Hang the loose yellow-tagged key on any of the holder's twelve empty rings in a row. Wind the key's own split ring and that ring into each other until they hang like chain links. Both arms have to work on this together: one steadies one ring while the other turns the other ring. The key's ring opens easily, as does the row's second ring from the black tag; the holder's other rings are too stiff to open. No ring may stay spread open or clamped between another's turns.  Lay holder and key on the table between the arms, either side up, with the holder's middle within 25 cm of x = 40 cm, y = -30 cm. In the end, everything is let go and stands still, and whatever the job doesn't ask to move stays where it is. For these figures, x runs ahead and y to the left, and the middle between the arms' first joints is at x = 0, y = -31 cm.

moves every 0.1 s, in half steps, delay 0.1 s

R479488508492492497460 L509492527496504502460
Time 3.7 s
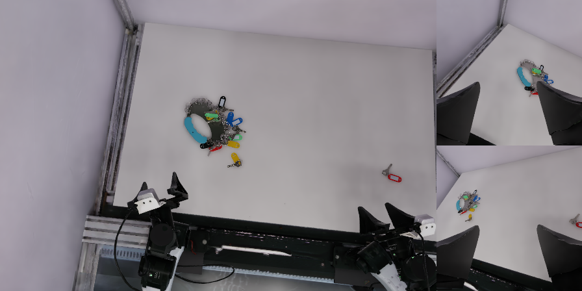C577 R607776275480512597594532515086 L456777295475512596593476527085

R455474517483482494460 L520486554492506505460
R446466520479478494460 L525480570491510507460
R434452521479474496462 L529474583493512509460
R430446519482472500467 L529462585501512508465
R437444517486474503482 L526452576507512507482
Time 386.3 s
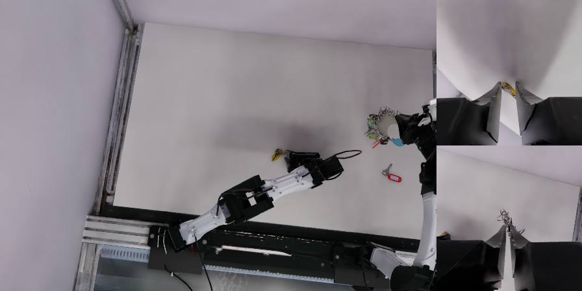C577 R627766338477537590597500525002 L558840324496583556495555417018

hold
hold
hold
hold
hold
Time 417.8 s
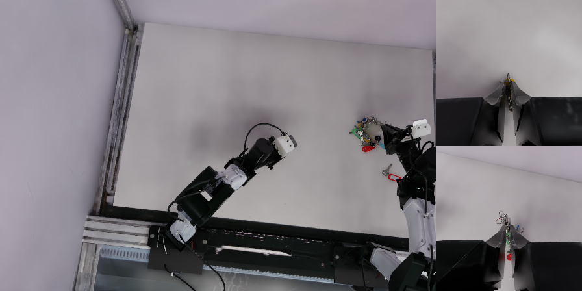C577 R626790338476523594597500525001 L556836327576549542548500412006

L502502500
L502504500
L504504502
L506502501
L508500501
L508496503
L508494503
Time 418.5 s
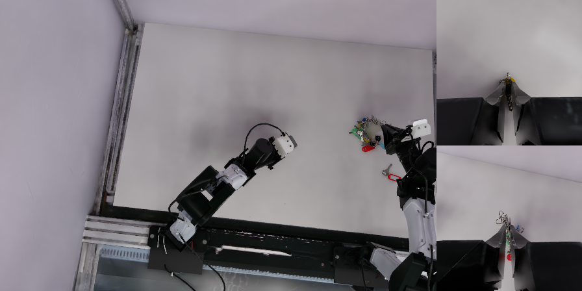C577 R626790338476523594597500525001 L555838327576550542548500412006

L508492503
L508492503
L506492503
L505492506
L505492508
L505492508
L503494506
hold
L498504498
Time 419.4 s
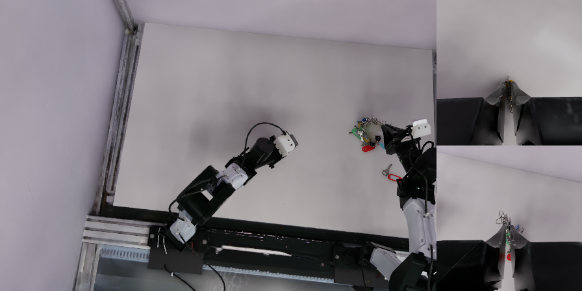C577 R626790338476523594597500525001 L556836328576549543548501413006

L498504498
L498504498
L498504498
hold
hold
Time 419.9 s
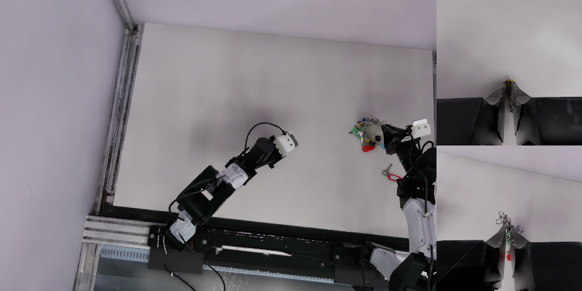C577 R626790338476523594597500525001 L556837328576549543549501413006

hold
L502502498498500500494
L502502498498500500494
hold
hold
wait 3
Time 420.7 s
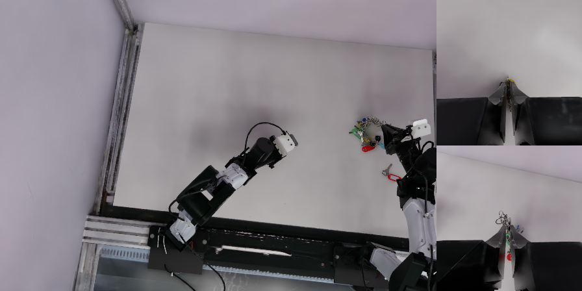C577 R626790338476523594597500525001 L556837328576549543549500413003

hold
L502500500497502506498
L504498500491502515498
L504496500486502524498
L502496500485500530498
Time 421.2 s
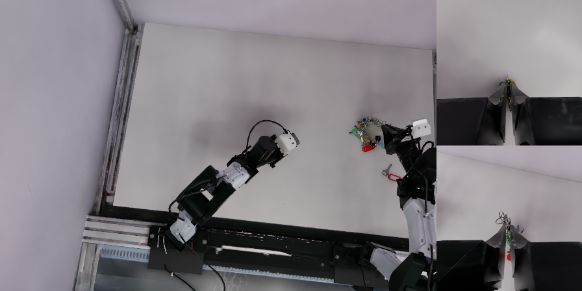C577 R626790338476523594597500525001 L557836328574554540549499413003

L496500498484500536498
L490506497480500540498
L487512495478502544498
L483520492477502549498
L478526486473504553498
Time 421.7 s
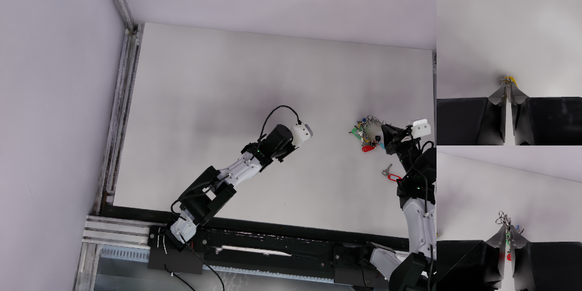C577 R626790338476523594597500525001 L561833331562570535550498413003

L476528482474504555498
L474526485474504555498
L472524483474504555498
L468524481471504553498
L468522481473504551498
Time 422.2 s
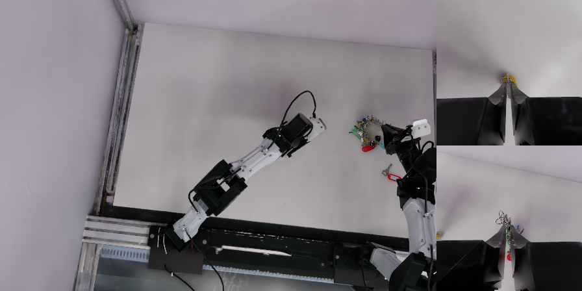C577 R626790338476523594597500525001 L563834332542588523550499413003

L466520479473504549498
L464518480475504549498
L463516478476504545498
L463512476476504543498
L463508476481504534498
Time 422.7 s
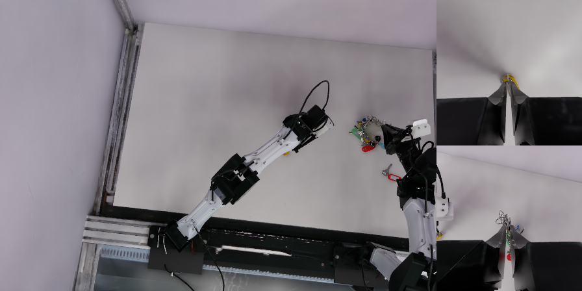C577 R626790338476523594597500525001 L563836332522597512550500413003

L463504476487504526498
L463504476490504517498
L470500481493504513498
L479500488495504509498
L479500488495504509498
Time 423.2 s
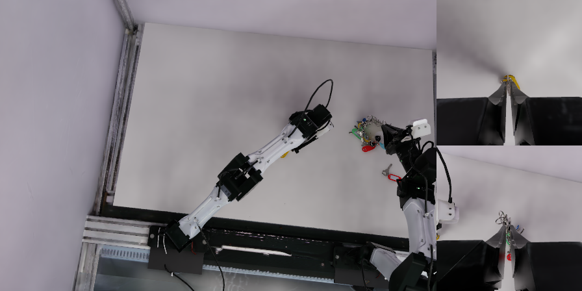C577 R626790338476523594597500525001 L561837330515599508550500413003

L481500490497504506498
L487498495
L494498499
L496500498
L496498498
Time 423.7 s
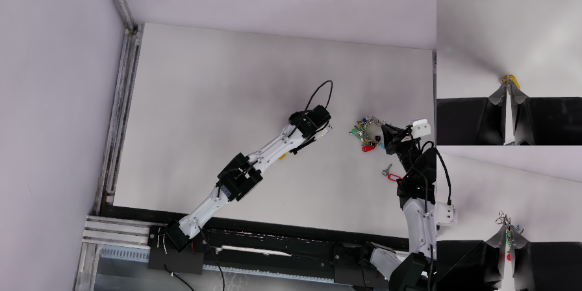C577 R626790338476523594597500525001 L559837329512599506548499412003

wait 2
L502498504
L502498504
L502498504
L504498504
L504498504500500498514
L504498504500500500506
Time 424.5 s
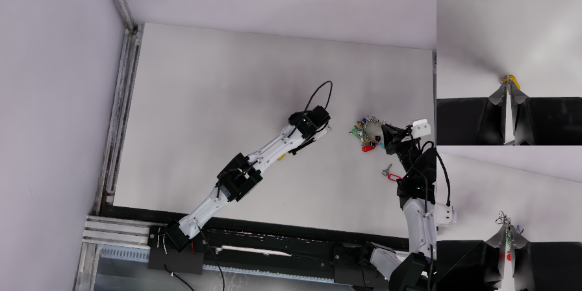C577 R626790338476523594597500525001 L558837328511599505548499412003

L502496502505500491500
L502496502510500485500
L500494500515500474500
L513472511522500462500
L524466520527500453500
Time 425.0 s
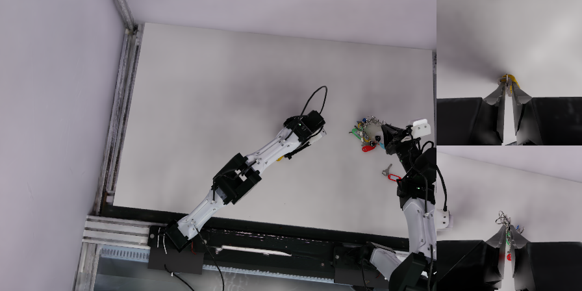C577 R626790338476523594597500525001 L554840325512599506548500412007

L533468527531500447500
L533470529532500442500
L535468531532500440500
L537466530534502438500
L537468530534502438500
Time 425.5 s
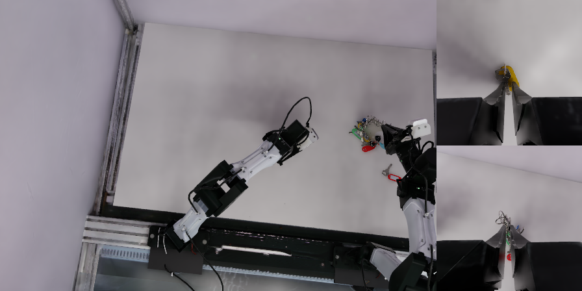C577 R626790338476523594597500525001 L552840323533592518548500413007

L537468530536502438500
L535470529536502438500
L533472529534502438500
L531474527532502440500
L529474523530500443500
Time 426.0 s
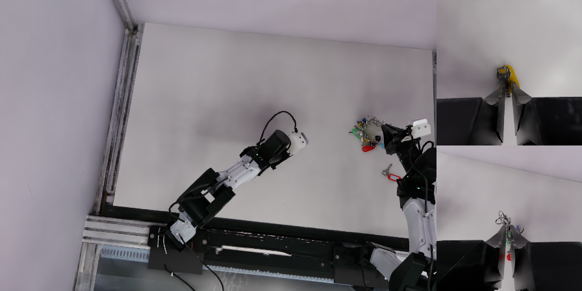C577 R626790338476523594597500525001 L553839324560572534548501412007

L524476518528500445500
L521478512525500447500
L517480510523502451500
L515482510520502456500
L517484512518502456500
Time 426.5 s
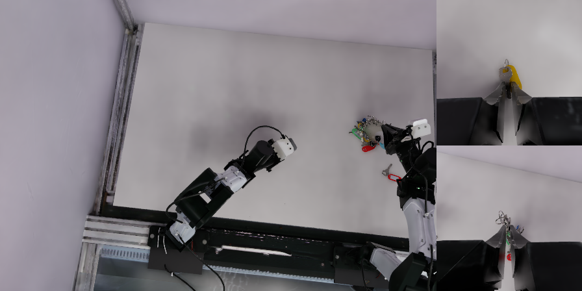C577 R626790338476523594597500525001 L554838325576549543548502413007

L517484510513502467500
L515484509507502475500
L513486507504502483500
L513488507503502488500
L511492507501500488500
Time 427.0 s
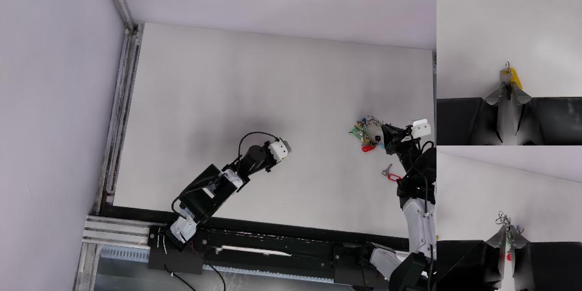C577 R626790338476523594597500525001 L555837326580539545548502413007

L509496505499500490500
L507496505499500492500
L504494504501500494500
L504490504
L504494502
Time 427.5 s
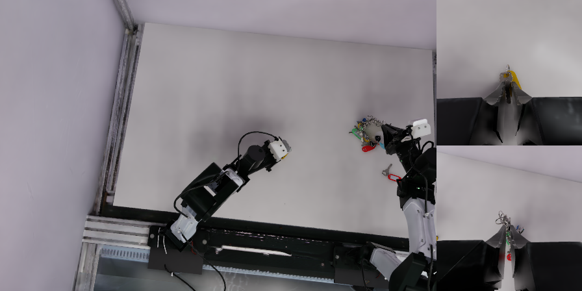C577 R626790338476523594597500525001 L556836327582535545548500413007

hold
hold
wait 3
L500498500495502507500
L500494502489504513500
L502490502484508520500
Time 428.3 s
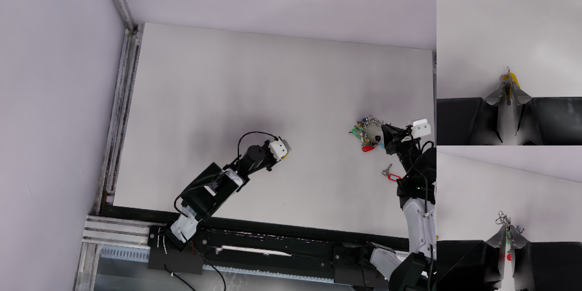C577 R626790338476523594597500525001 L556838326581537544548499412007

L507474507482510524500
L503472506477512529500
L501468506475514533500
L498474502474516537500
L496482496470518539500
